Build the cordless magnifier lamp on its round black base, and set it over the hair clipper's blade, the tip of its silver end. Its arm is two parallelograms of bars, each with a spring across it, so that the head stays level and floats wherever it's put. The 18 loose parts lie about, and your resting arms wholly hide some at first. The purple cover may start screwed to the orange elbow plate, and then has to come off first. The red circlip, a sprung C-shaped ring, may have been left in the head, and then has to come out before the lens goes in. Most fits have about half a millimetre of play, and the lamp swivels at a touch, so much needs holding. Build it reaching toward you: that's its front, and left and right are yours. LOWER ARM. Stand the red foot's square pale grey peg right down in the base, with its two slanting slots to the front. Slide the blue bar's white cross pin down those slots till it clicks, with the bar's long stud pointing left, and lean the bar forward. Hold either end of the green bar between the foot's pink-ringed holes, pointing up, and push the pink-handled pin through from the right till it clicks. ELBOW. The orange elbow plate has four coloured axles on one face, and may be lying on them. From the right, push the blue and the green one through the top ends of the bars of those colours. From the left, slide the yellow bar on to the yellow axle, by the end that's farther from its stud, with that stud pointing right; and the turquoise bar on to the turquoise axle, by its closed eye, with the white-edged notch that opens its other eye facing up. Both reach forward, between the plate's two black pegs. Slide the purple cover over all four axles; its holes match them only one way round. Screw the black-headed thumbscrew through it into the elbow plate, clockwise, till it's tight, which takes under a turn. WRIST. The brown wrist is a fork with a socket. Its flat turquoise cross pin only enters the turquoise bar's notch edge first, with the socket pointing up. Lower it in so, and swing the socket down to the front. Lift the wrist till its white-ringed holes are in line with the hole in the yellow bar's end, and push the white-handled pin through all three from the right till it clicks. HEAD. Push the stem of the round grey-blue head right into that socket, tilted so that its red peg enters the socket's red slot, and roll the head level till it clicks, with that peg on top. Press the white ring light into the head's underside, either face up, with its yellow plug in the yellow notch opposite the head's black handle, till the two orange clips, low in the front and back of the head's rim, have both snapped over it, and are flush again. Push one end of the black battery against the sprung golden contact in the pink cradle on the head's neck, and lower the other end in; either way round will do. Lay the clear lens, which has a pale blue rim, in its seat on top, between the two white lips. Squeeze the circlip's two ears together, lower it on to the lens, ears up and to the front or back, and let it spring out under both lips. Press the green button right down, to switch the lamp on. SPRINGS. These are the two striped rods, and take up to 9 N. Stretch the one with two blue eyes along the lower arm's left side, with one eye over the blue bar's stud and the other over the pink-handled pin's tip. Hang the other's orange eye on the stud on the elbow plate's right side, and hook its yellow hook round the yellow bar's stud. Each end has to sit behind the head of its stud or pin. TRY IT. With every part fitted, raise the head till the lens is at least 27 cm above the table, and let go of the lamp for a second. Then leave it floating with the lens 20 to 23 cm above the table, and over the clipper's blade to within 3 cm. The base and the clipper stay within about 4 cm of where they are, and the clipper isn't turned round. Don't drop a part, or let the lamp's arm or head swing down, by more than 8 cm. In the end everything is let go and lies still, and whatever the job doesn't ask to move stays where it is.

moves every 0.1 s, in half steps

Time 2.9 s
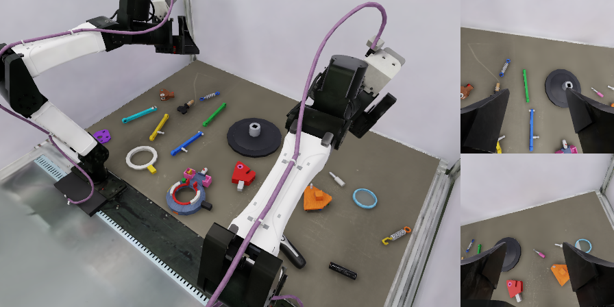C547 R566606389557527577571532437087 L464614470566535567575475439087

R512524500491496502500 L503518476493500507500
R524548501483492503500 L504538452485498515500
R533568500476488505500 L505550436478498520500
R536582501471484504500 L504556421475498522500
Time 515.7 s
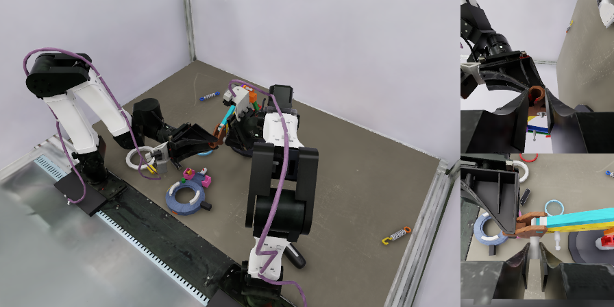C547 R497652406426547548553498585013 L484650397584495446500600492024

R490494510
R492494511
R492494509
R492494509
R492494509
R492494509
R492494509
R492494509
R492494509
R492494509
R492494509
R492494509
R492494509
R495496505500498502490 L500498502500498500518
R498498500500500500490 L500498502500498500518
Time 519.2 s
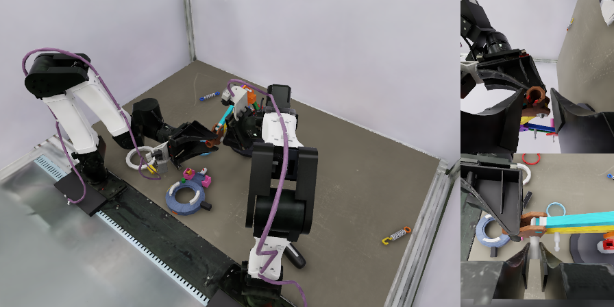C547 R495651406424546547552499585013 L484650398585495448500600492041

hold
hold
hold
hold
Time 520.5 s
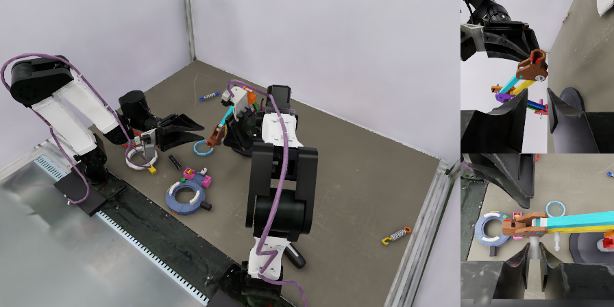C547 R495652406425547547552498585013 L473650410588495452491596472029

L477480512450512516500
L479478512450510516500
L483470511450510514500
L487466512453508513500
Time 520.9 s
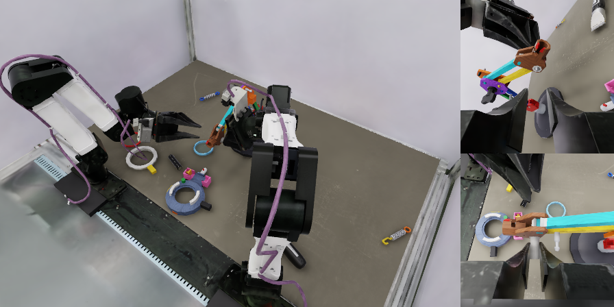C547 R495652406425546547552499585013 L470651413588493453480585451029

L489462514453506513500
L493458515453506511500
L494456517455506509500
L497456516455506509500
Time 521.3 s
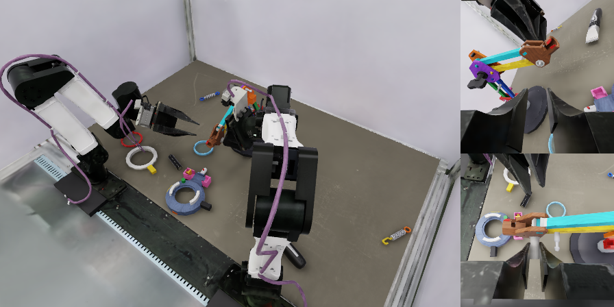C547 R495652406425546547552499585013 L469649416589491456472566431029

L499458516455506511500
L499458514455506511500
L499458514455506511500
L501462515457504512500
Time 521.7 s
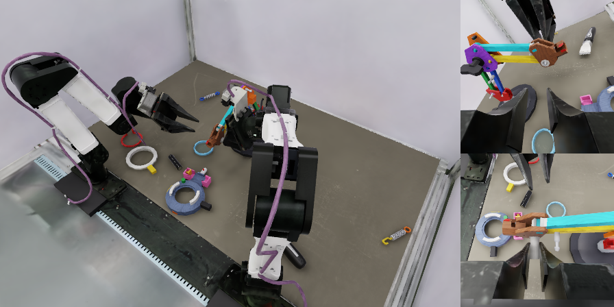C547 R495652406425546547552499585013 L468647419590489458467544416029

L502464513457504512500
L503462513457504512500
L503464515454504513500
L505464515454504513500
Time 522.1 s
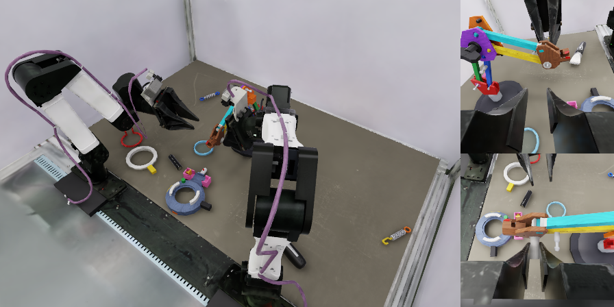C547 R495652406425546547552499585013 L469645421591488461463518409029

L507464514457504512500
L508464512457504512500
L510464512457502512500
L510464512458502514500
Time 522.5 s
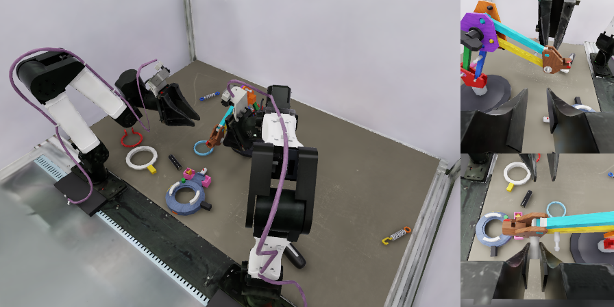C547 R495652406425546547552499585013 L470643423592488462461492408029

L511466515456502514500
L516470513454500515500
L516472511454500517500
L518472510454500517500
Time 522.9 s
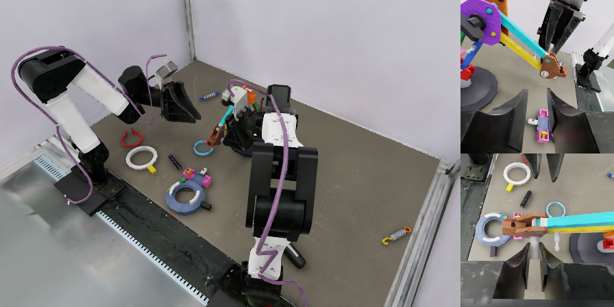C547 R495652406425546547552498585013 L471642424593489464462467414029

L520470514454498517500
L523470517452496517500
L523472515451496519500
L526472511452498517500
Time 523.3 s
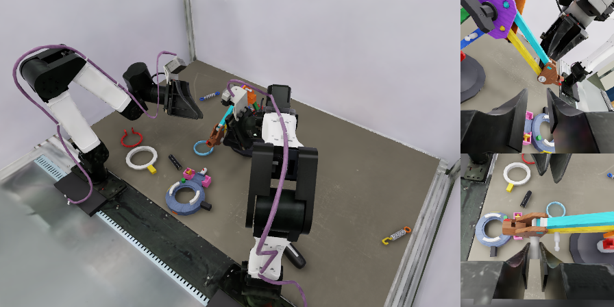C547 R495652406425546547552498585013 L473641426594492467469442425029

L527470508454498517500
L532472504454498517500
L532470504454498517500
L536470503454498515500
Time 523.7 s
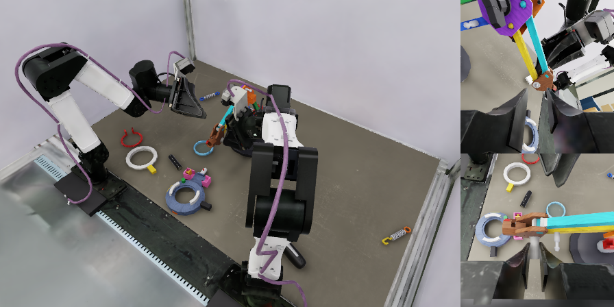C547 R495652406425546547552498585013 L477640427595495469477422442029

L538470502454498515500
L541472498463498511500
L540470496476498505500
L537470497486498499500
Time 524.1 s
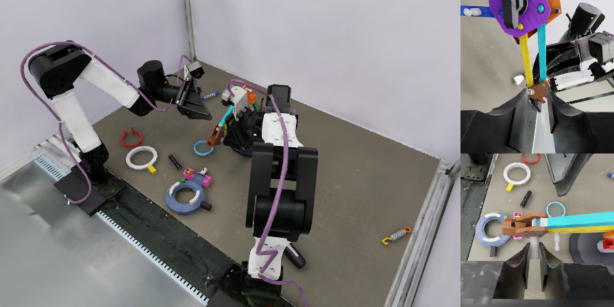C547 R495652406425546547552498585013 L482640426595498469485410459029

L533470499493498496500
L531470500497496495500
L529468500499496494500
L529466498502498492500
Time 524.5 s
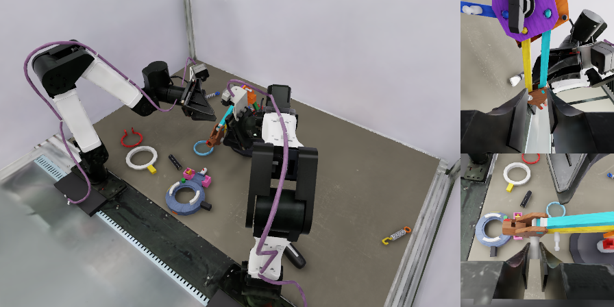C547 R495652406425546547552498585013 L485640425595499470488407465029

L529466498502498492500
L522468500504498491500
L516470501506498491500
L511470504506498489500
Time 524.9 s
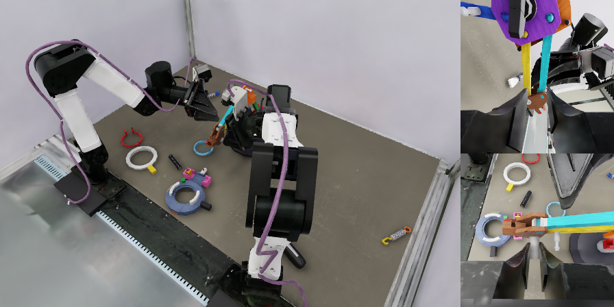C547 R495652406425546547552498585013 L487640425596500471490406467029

L512470502508500489500
L512468502509500487500
L510468502509500487500
L508470502509500487500
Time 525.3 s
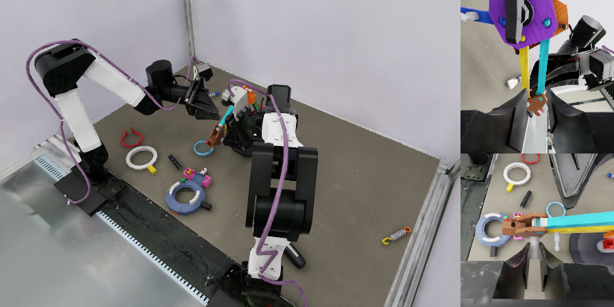C547 R495652406425546547552498585013 L488639425596499471489407466029

L504478501508500489500
L502484500506500493500
L502490500503500495500
L500494500
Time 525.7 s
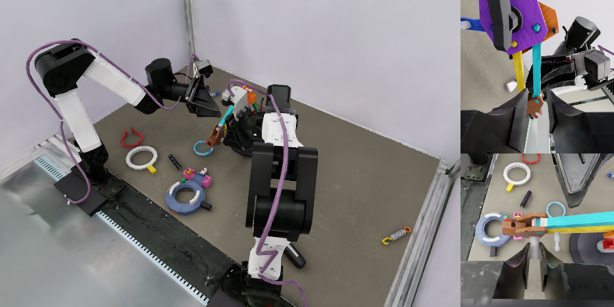C547 R495652406425546547552498585013 L488636425596496471485408464029

hold
hold
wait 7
L511504494
L522506490500498498500
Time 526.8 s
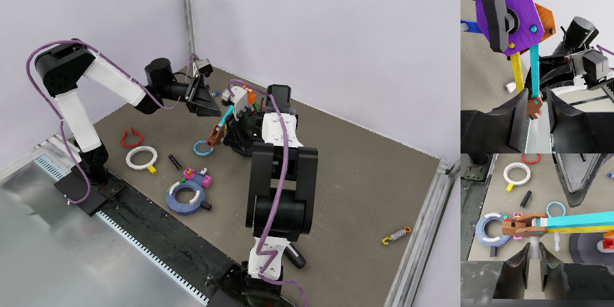C547 R495652406425546547552498585013 L489636425596496471485408464029

L529506488
L531500490
L526492495503496495500
L523486498504496493500
